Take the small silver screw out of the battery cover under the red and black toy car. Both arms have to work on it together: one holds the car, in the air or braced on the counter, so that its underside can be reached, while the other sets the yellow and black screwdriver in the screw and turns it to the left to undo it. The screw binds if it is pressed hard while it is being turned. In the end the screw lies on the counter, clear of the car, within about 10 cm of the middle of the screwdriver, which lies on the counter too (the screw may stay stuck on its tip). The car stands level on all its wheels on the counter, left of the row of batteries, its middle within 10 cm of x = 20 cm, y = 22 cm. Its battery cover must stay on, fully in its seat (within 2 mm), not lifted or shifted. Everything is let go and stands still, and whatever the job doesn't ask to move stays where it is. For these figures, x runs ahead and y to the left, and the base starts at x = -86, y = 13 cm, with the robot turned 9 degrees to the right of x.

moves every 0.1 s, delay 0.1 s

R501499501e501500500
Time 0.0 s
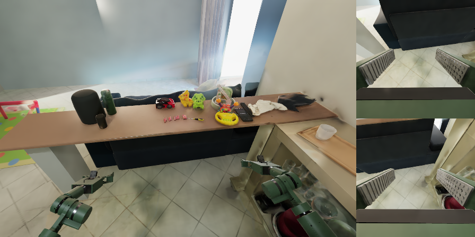C537 R600687392501566575600502497087e607641253 L392697380499565576600501500087e387644238 E500537

R503496503502500500500e502500498
R506491506505500500500e505500495
R509487508507500499500e508500493
R511482509509500499500e510500492
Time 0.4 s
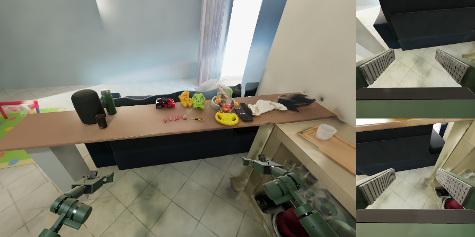C537 R602683394501562578600502497086e609641252 L392697380499565576600501500087e387644238 E500537

R511479510511500500500e512500490
R510475510512499499500e513500489
R509471508513497499500e515499487
R505467506514495499500e517498486
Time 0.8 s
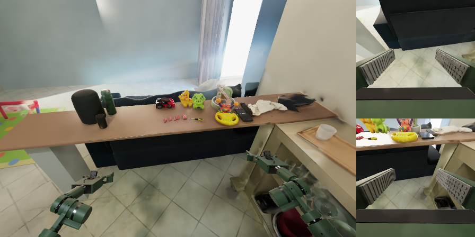C537 R607672399500547588600502499086e614641247 L392697380499565576600501500087e387644238 E500537

R501465502515494499500e518497485
R496463498515492500500e519496483
R490463493514490500500e520495484
R483463488514488499500e521494483
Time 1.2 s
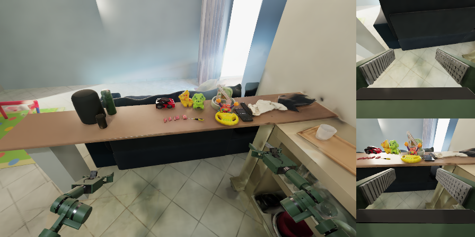C537 R606655400490525596599500511086e622640240 L392697380499565576600501500087e387644238 E500537

R476466481513486499500e521493483
R470469474512484500500e521492482
R465473468510483500500e520491483
R461478460509481500500e520490483
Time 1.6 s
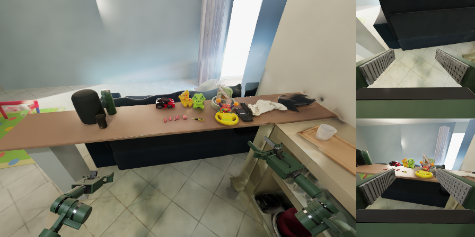C537 R593639390467504594594496533086e631636233 L392697380499565576600501500087e387644238 E500537

R458483453507479501500e519489483
R458488447505478500500e519488485
R460493442503478500500e519487485
R461497437501477500500e518486486
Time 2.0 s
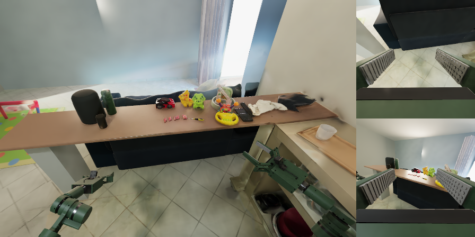C537 R574632369438495578578492561086e640631226 L392697380499565576600501500087e387644238 E500537

R466502436500478499500e517486488
R471504435498479499500e515486489
R476505435497479500500e514487490
R481506438496481500500e512488491
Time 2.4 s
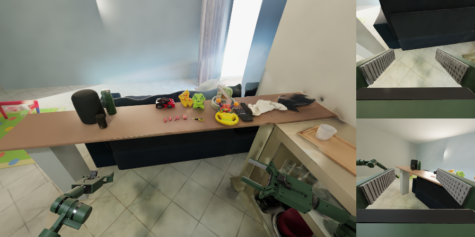C537 R559632340415495553553492585086e647625220 L392697380499565576600501500087e387644238 E500537

R485506442496483499500e511488491
R489505448496485499500e510489493
R493504456496487499500e508491494
R496504464497490500500e506493496
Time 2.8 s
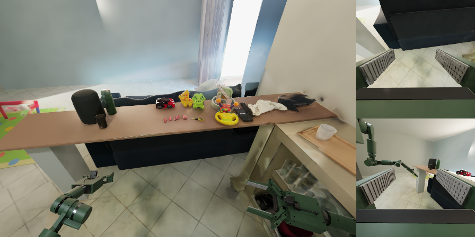C537 R553634315404499529529497596086e651621217 L392697380499565576600501500087e387644238 E500537

R498503474497493500500e505494496
R499502486498496499500e502497498
R499501496e501499499
hold
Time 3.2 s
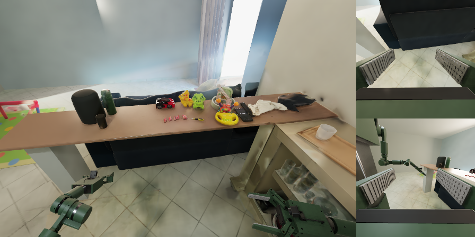C537 R552635306402500520520500598086e653619216 L392697380499565576600501500087e387644239 E500537

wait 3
L504500501e501500502
L516500503498502499500e503500508
L532499505495505497500e506500516
L549496506494509496500e509499523
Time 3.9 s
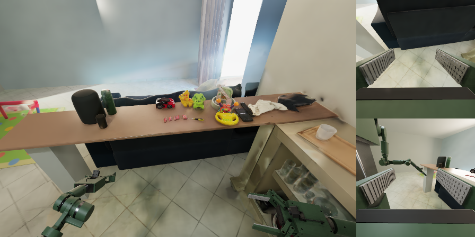C537 R552635305402500520520500598086e653619216 L397698381502567574600500498087e388644241 E500537

L563492505493512496500e511498528
L577487502492515496500e513496534
L586481497491519497500e515493538
L592474489491523499500e517490542
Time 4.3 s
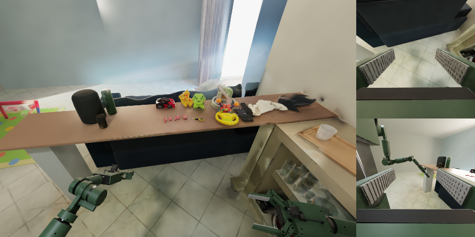C537 R552635305402500520520500598086e653619216 L427694381520575562597493478087e393643254 E500537

L595466479492528501500e518486545
L592460468492532503500e520482546
L581458458493534505500e521478545
L568457450495536508500e520475542
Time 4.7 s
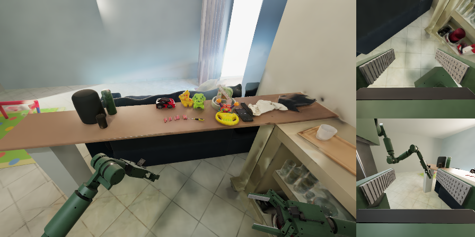C537 R552635305402500520520500598086e653619216 L467681367540584537578490438087e402636273 E500537

L552457445497537511500e520472540
L534460443499537513500e519469537
L517463446500537515500e518468534
L502467453501535517500e519467530
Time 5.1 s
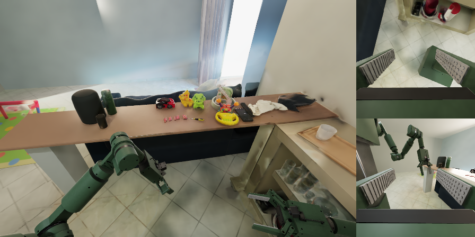C537 R552635305402500520520500598086e653619216 L486664342536593509533496406087e411624290 E500537

L491470461502531517500e517469525
L484473469502528516500e515471520
L481476477503524515500e512474516
L481480484503518513500e510479512
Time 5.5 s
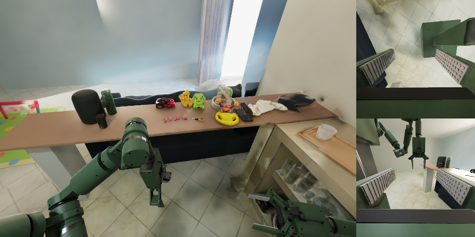C537 R552635305402500520520500598086e653619216 L481651325512599499487501401087e418611300 E500537

L485486491502513510500e508484508
L492492496501507505500e504491504
L498497499e501497501
hold
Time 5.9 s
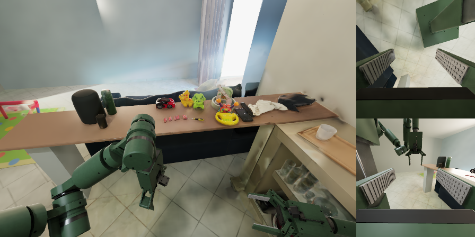C537 R552635305402500520520500598086e653619216 L476646321500600500470500404087e421605303 E500537

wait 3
B504498500
B509497501
B514495501
B517493501
B518492500
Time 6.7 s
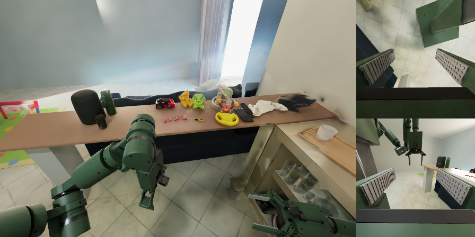C537 R552635306402500520520500598086e653619217 L476646322500600500470500405087e421605304 E500537

B518492500
B518492501
B518493501
B518493501
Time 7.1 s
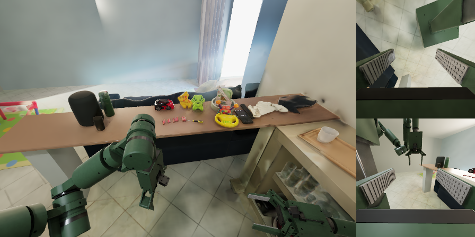C537 R556637306402500520520500598086e658621217 L480648322500600500470500405087e425607304 E500537

B518493501
B518492500
B518492500
B518492501
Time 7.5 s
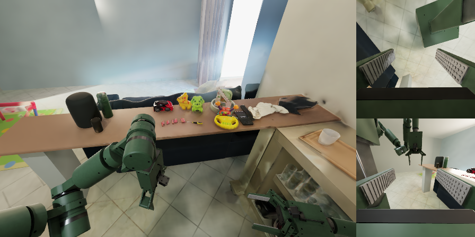C538 R558641307402500520520500598086e659625218 L482652322500600500471500404087e426611304 E500537

B518492501
B518492501
B518492501
B518493501
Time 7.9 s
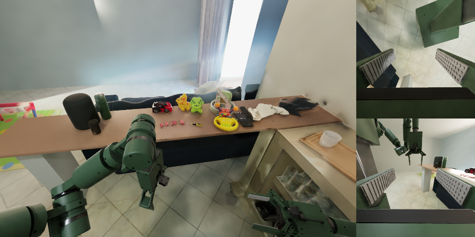C538 R558638306402500519519500598086e660621218 L481649321500600500471500404087e426607302 E500537

B518493501
B518493500
B518492500
B518492501
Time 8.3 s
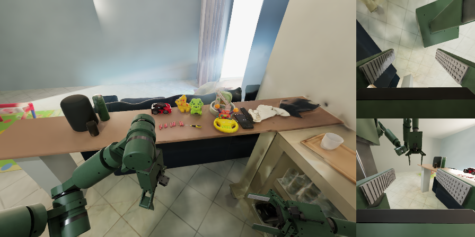C537 R555639308402500519519500598086e657623219 L479650323500600500471500404087e424609304 E500537

B518492501
B518492501
B518492501
B518492501
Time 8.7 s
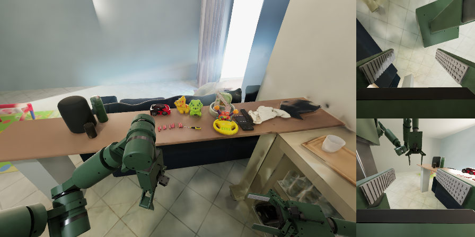C538 R557638306402500520520500598086e659622217 L481649321500600500471500404087e426608303 E500537

B518493501
B518493501
B518493501
B518492501
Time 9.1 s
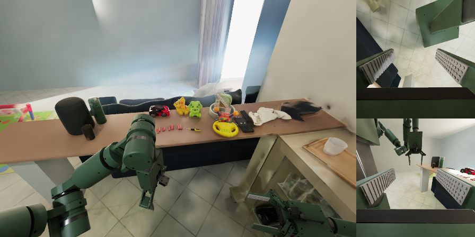C538 R555638306402500519519500598086e657622217 L479649320500600500471500404087e423608302 E500537

B518492501
B518492501
B518492500
B518492500
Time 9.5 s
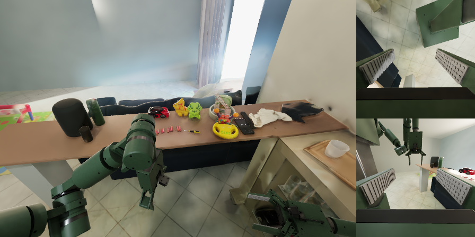C537 R557630304402500519519500598086e659614216 L480642319500600500471500404087e425600300 E500537

B518493501
B518493501
B518493501
B518492501
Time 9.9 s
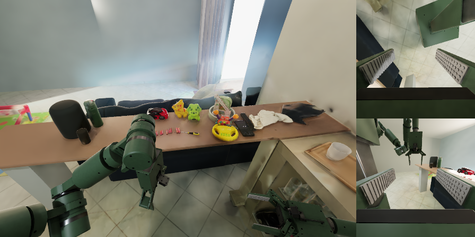C537 R555635307402500519519500598086e657619218 L479646322500600500471500404087e424605303 E500537

B518492501
B518492501
B518492501
B518492501
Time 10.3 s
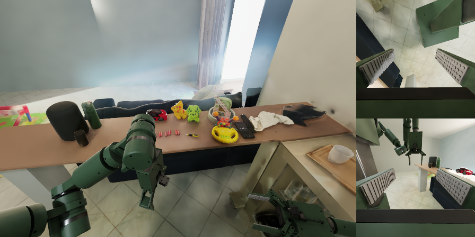C538 R556636305402500520520500598086e658620216 L480647320500600500470500405087e425606302 E500537

B518492501
B518493501
B518493501
B518493500
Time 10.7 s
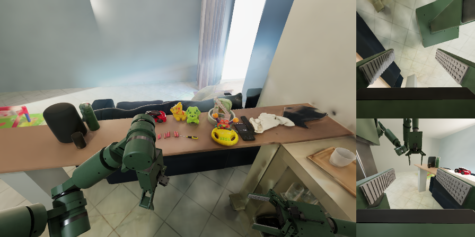C537 R555637308402500519519500598086e657621219 L479648323500600500471500404087e424607304 E500537

B518492501
B518492501
B518492501
B518492501
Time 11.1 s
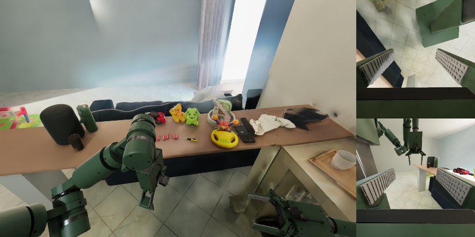C537 R556636304402500519519500598086e658620216 L480647319500600500471500404087e425606301 E500537

B518492501
B518492501
B518493501
B518493501
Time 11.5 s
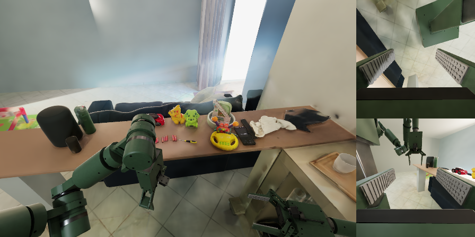C537 R554635310402500519519500598086e656619221 L478646325500600500471500404087e423605306 E500537

B518493500
B518492501
B518492501
B518492501
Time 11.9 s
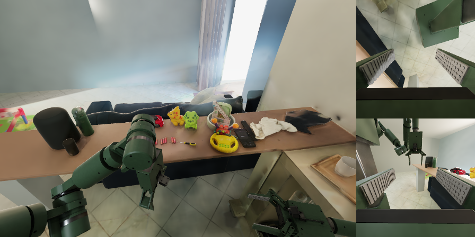C538 R557636306402500518518500598086e660620219 L480648320500600500472500404087e425606301 E500537

B518492501
B518492500
B518492500
B518493501
